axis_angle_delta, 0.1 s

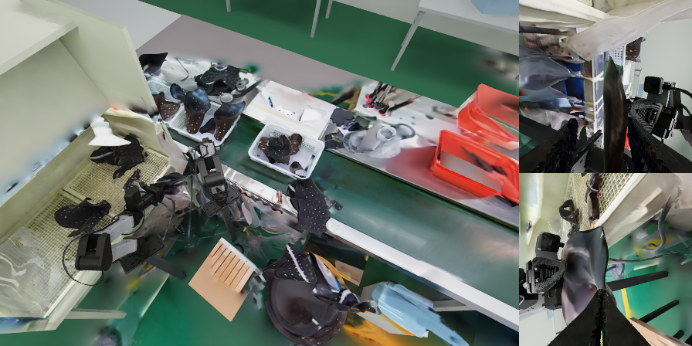R 198 -146 185, 26 83 -50, 3 -52 -85, 3. L 199 -20 173, 38 -83 -40, 16 -37 91, 50. Camera -562 -57 1315, 40 -31 -86, -61 -80 0

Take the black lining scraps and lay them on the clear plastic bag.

right gripper: 0.0
left position: 1.2 -0.1 0.8; rotation: -0.18 -0.62 0.76 2.6; gripper: 5.0
